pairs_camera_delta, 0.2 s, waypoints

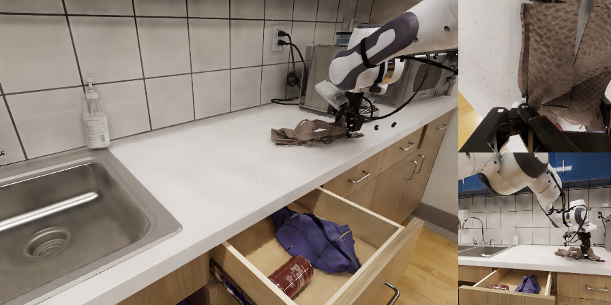R 395 -76 921, 6 76 65, -26 -62 74, 61. Camera 542, -1 -91 -41

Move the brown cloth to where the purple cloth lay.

position x=-3 y=+10 z=+17 rotation rx=+0.9 ry=-0.2 rz=+1.6 grip=-37
